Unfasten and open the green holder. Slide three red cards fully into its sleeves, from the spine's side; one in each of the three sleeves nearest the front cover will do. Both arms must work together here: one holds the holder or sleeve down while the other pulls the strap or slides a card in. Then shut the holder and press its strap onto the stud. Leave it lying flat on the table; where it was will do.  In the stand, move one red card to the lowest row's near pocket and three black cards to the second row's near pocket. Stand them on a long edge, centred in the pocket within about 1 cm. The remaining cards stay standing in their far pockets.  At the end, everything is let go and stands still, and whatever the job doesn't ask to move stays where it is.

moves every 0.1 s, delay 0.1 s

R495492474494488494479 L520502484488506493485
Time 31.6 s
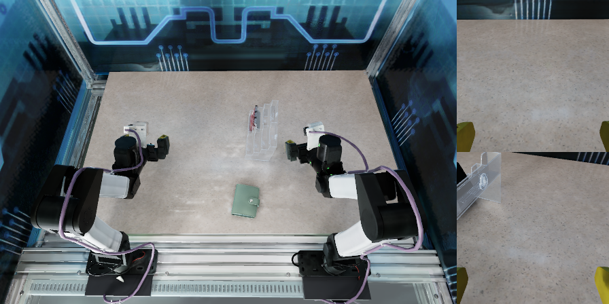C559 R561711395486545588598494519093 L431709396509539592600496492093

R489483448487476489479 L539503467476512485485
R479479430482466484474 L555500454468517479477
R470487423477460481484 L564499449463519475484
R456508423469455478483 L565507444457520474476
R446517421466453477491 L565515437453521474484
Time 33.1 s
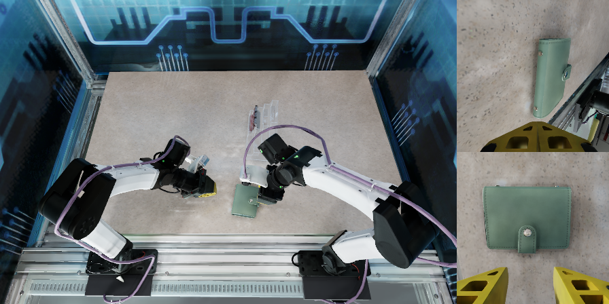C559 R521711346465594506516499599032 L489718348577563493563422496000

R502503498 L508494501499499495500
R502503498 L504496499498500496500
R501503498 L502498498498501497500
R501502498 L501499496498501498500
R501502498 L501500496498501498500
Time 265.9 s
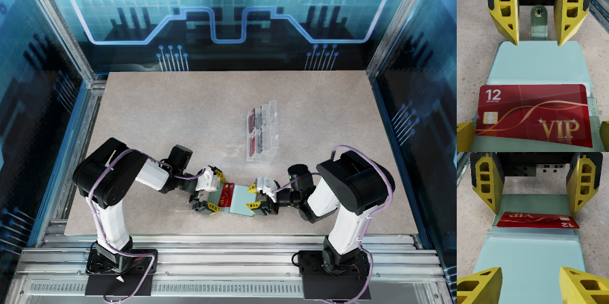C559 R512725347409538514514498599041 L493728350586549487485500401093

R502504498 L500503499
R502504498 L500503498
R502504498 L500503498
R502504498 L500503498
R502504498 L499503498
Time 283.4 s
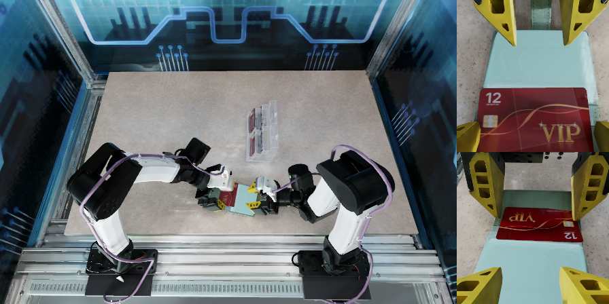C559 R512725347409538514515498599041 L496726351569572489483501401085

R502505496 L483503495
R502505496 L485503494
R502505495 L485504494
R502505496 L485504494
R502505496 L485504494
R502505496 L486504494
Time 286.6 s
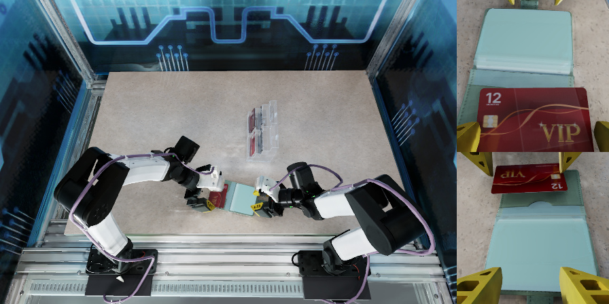C559 R516725344419556516522504597041 L488725349566574487483498402085

R491478509506498503500 L503488507502501496500
R489476511508497506500 L504488508502500496500
R486472513509496508500 L505488507502501496500
R485470514510496509500 L504491504501501497500
R485469515511496509500 L503495501
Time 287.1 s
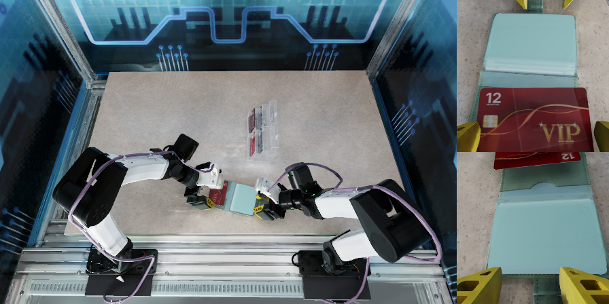C559 R518727343423563514524507597041 L488723351567573488483500402085

R486472513510496509500 L501498498
R489479507507496507500
R492488503504497505500
R495492502503498504500
R497494502502499503500
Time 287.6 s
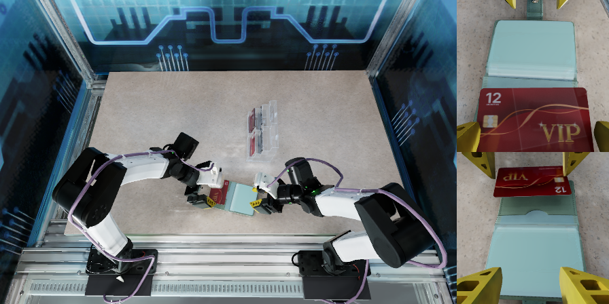C559 R515721346419557516521502598041 L488722350568572488482500402085

R498496502
R500498502
hold
hold
hold
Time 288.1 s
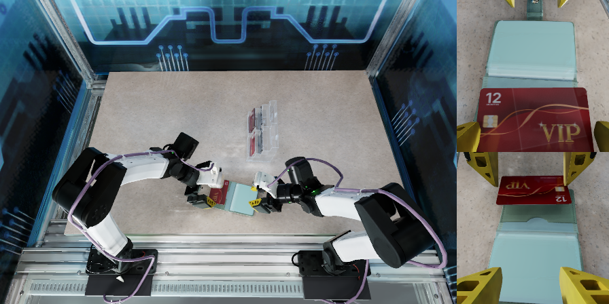C559 R514719346418555516519501598041 L488722350568572488482500402085

R497503502500502499500 L502501502500501500500
R494506502500504499500 L505502504500503500500
R491509503500506499500 L507502507500505500500
R492515504498508498500 L507505507499506500500
R498518503496508497500 L504510502498505501500
R503517502496507496500 L500513497496503502500
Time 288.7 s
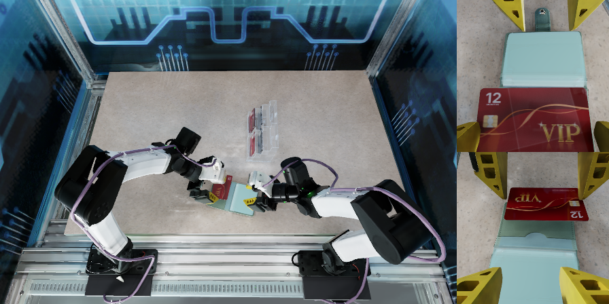C559 R510718347416552518520497598041 L491719354569571488479504402085

R506515500496506496500 L498513495496502502500
R507516497496505496500 L498512496496501502500
R507516496495504496500 L499512497497501502500
R507520495495504496500 L499512497497501502500
R506522495495503496500 L499510498497501502500
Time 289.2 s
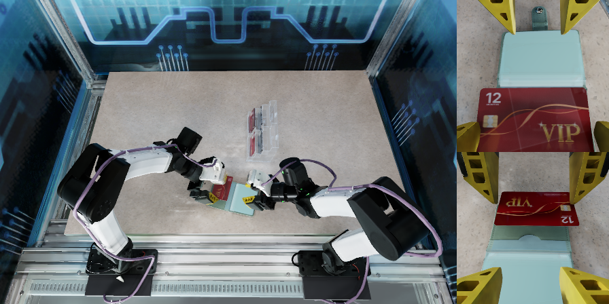C559 R510719349417552521523497597041 L491720353569571486477502403085

R505518496497502497500 L499506499
R503512498 L500501500
R502510499
R502511498
R502512498
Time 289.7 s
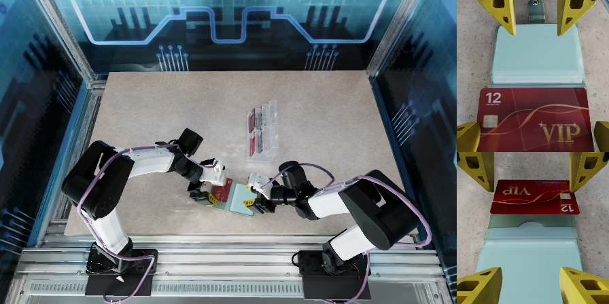C559 R510723348419554521524499597041 L491722353568572484476500403085

R502509497
R502507497
R502505497
R503505497
R503506497
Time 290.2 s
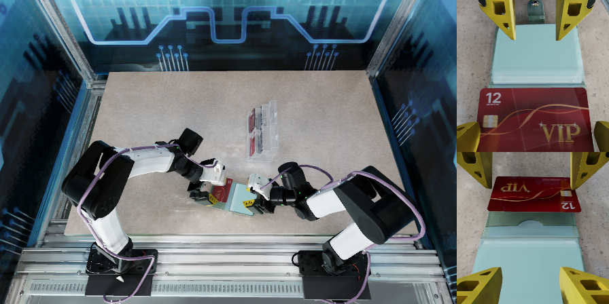C559 R510724348418554521524498597041 L491722353568572483476500403085

R503506497
R502504498
R502504498
R502504498
R502504498
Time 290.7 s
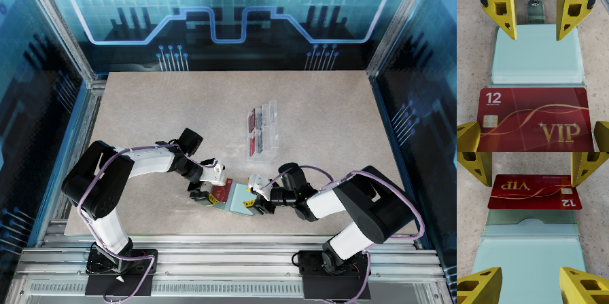C559 R510725348419554522525499597041 L491722353568572483476500403085

R502504498
R502504498
R502504498
R502504498
R502504498
R502503498
R502503498
R502503498
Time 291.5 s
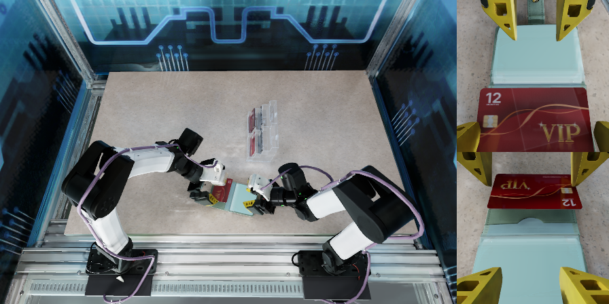C559 R510725348419554522525499597041 L491722353568572483476500403085

R502503497
R502503498
R502503498
R501503498
R501503498
R501503498
R501502498
R501502498
R501502499
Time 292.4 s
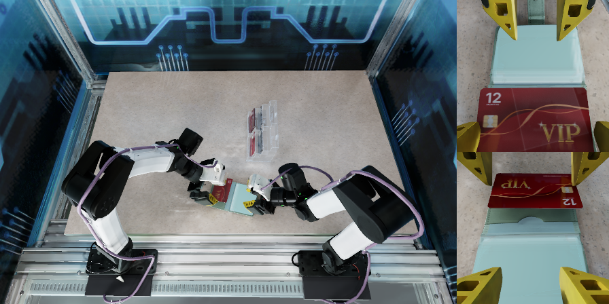C559 R511725348419554522525499597041 L491722353568572483476500403085

hold
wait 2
L500503500
L500505499
L500508499
L499510498
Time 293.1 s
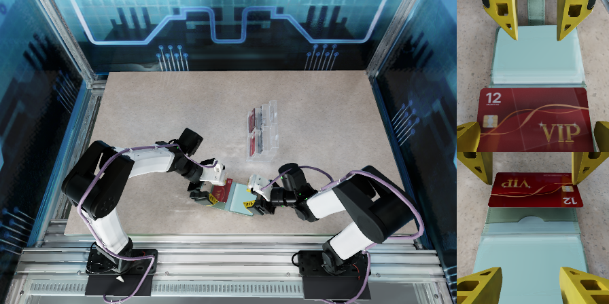C559 R511725348419554522525499597041 L491722353568572483476500403085

L499512498
L499512498
L500511498
L501510496
L501509495
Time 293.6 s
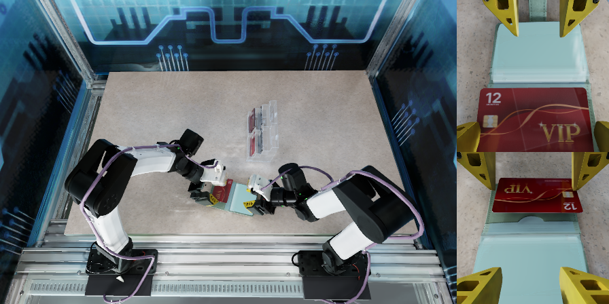C559 R511725348419554522525499597041 L491724353568572483476500403085

L502509494
L503510493
L503510493
L502510493
L501509493
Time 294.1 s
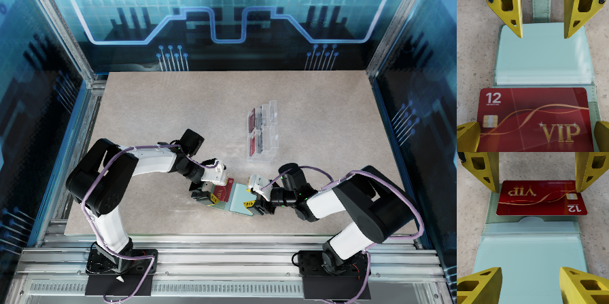C559 R511725348419554522525499597041 L492724354568571484476501403085

L500509493
L500509493
L499509493
L499508494
L499505497
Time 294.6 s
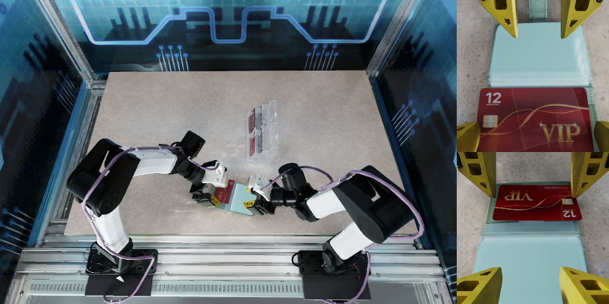C559 R511725348419554522525499597041 L492726352568571483476500403085

hold
hold
hold
hold
hold
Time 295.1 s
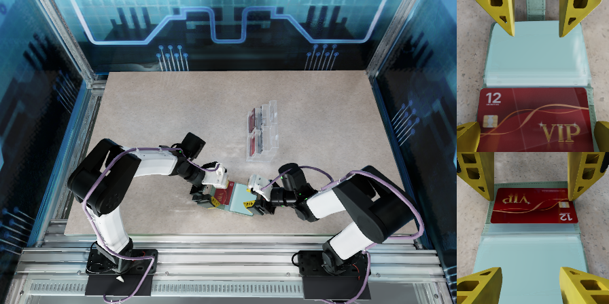C559 R511725348419554522525499597041 L492726352568571483477500403085

L500501500
L500500501
L501500501
L502499501
L502499501
L501499501
L501499502
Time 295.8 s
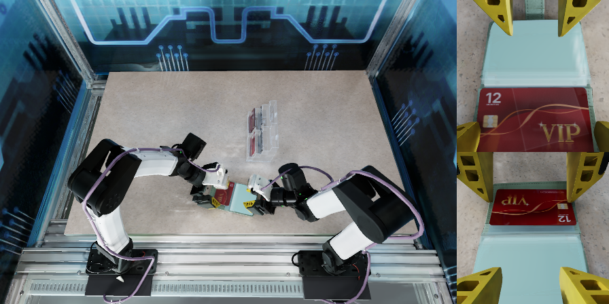C559 R511725348419554522525499597041 L492727352567572483476500403085

L501499502
L501499502
L501498502
L501498502
L501498502
L501498502
L501498502
L501498502
L501498502
L501498502
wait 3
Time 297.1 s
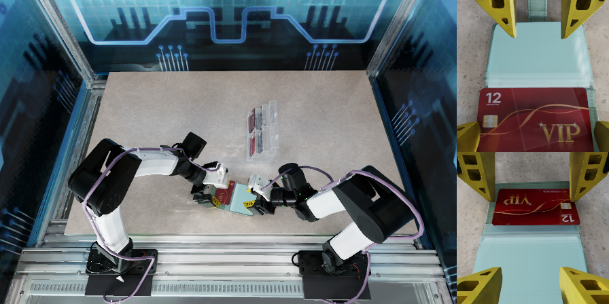C559 R511725348419554522525499597041 L493726352568572484477500403085

hold
L500501499
L501500499
L501500499
L502500498
L502500498
L501500498
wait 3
L501500499501501499500
hold
L502500499
L502500499
L502500500
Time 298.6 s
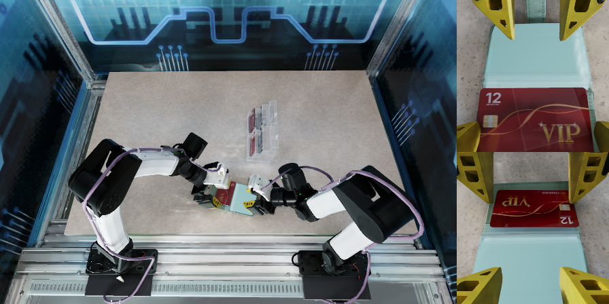C559 R511725348419554522525499597041 L493726352567572483476500403085

hold
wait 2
L502499501
L502499501
L502499501
hold
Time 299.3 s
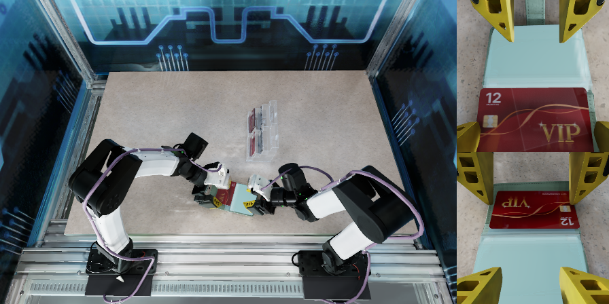C559 R511725348419554522525499597041 L494726352568572484476500403085

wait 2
L502499500
L503499500
L503499500
L502498500
L502498501
L502498501
L502498501
L502498501
L502498501
L502498501
L502498501
L501498501
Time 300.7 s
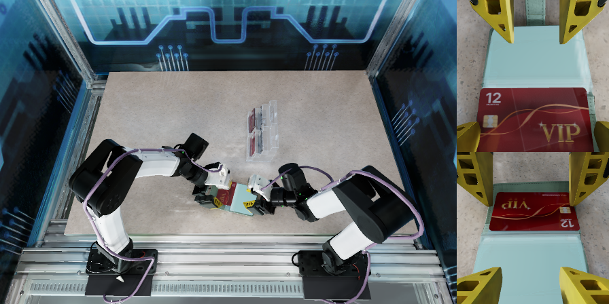C559 R511725348419554522525499597041 L494726351567572484476500403085

L501498501
L501498501
L501498501
L501498501
L501498500
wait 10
L501499500
L502499500
L503499500
L503499500
L503499500
L503499500
L503499500
L503499500
L503499500
L502499500
hold
hold
hold
L502499500
L503499500
L503499500
L503499500
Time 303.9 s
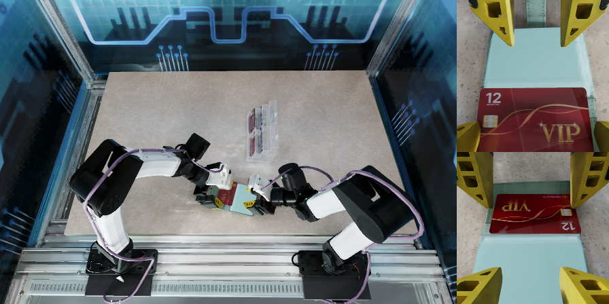C559 R511725348419554521525499597041 L495726351567572484476500403085

L502499500
L502499500
L502499500
hold
hold
hold
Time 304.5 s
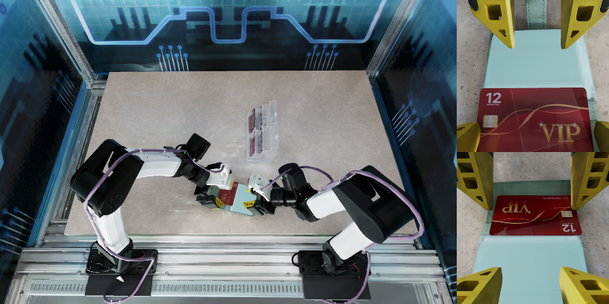C559 R511725348419554521525499597041 L496726351568572484476500403085

hold
L501500500
L502500500
L503500499
L503500499
L502500500
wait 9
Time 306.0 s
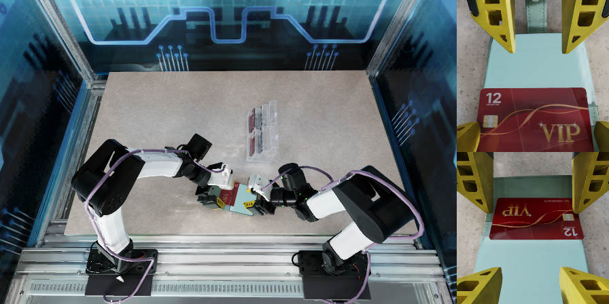C559 R511725347418554521525499597041 L496726351568572483476500403085

L501501500
L502501499
L503501499
L503501499501500500500
L502502499
L502502500
L501502500
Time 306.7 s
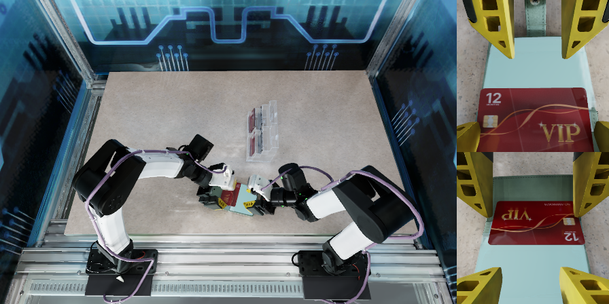C559 R511725347418554521525499597041 L498726351568571484476501403085

hold
L499502501
L498502501
L498502501
L498502501
L498502501
L498502501
L498502501
L498501501
L498502501
L498501501
L498502500
L498501500
L498501500
L498501500
L498501500
L498502500
L499501500
L499502500
hold
L498501500
L499501500
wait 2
L500502500
L501502499
L503502499
L504502498
L503502498
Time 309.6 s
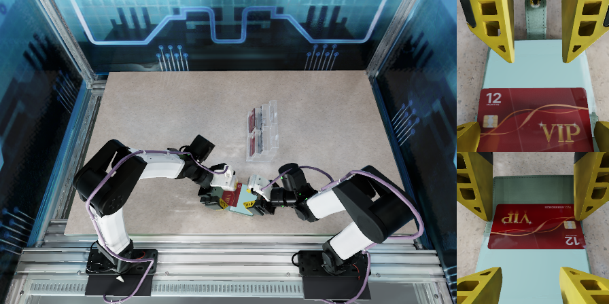C559 R511725347418554521525499597041 L499726350568571484476501403085

L502502498
L501502498
L501502498
L501502499
L501502498
L500502499
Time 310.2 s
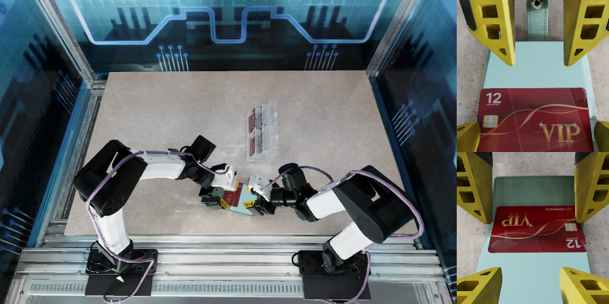C559 R511725347418554521525499597041 L499726350568571484476501403085

L500502499
L500502499
L500502499
L500502499
L499501499
L499501499
L499501499
L499501499
hold
hold
L499501499
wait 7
L499500499500500501514
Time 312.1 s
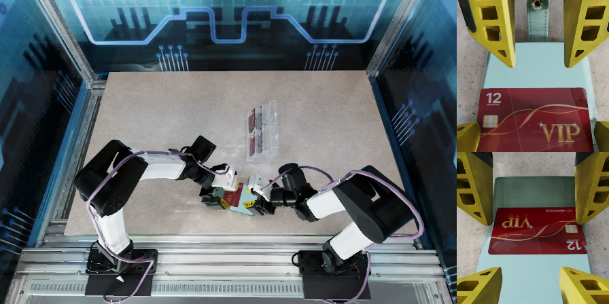C559 R511725347418554521525499597041 L500726350568571484476502403085

L498500499500500501509
L495495501497500499506
L492491502495500496500
L486491502495501496493
L481492503495500498493
